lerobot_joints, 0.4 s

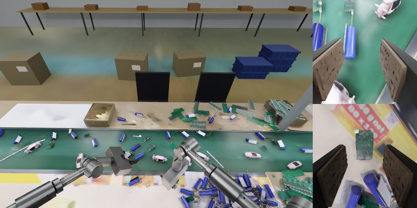R joints 122 -112 -106 -61 10 84 -8, 410 -98 42, 0 0 -100, 71 -70 0, 37. L joints 76 104 -61 -71 -30 28 29, 534 128 69, 44 -58 -69, -83 -55 -7, 37. Torso joints 397. Base. Camera 83 0 890, 75 -1 -66, -1 -100 0
{"right_j1.pos": 122.2, "right_j2.pos": -112.2, "right_j3.pos": -106.0, "right_j4.pos": -61.3, "right_j5.pos": 9.8, "right_j6.pos": 83.9, "right_j7.pos": -8.2, "right_grip.pos": 48, "left_j1.pos": 76.3, "left_j2.pos": 103.9, "left_j3.pos": -60.8, "left_j4.pos": -70.7, "left_j5.pos": -30.5, "left_j6.pos": 27.9, "left_j7.pos": 28.8, "left_grip.pos": 47, "t1.pos": 397.0, "forward.pos": 0.0, "left.pos": 0.0, "turn_left.pos": 0.0}

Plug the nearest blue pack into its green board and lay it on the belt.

{"right_j1.pos": 122.2, "right_j2.pos": -112.2, "right_j3.pos": -106.0, "right_j4.pos": -61.3, "right_j5.pos": 9.8, "right_j6.pos": 83.9, "right_j7.pos": -8.2, "right_grip.pos": 48, "left_j1.pos": 89.6, "left_j2.pos": 101.0, "left_j3.pos": -54.7, "left_j4.pos": -79.1, "left_j5.pos": -39.2, "left_j6.pos": 21.8, "left_j7.pos": 38.9, "left_grip.pos": 46, "t1.pos": 397.0, "forward.pos": 0.0, "left.pos": 0.0, "turn_left.pos": 0.2}
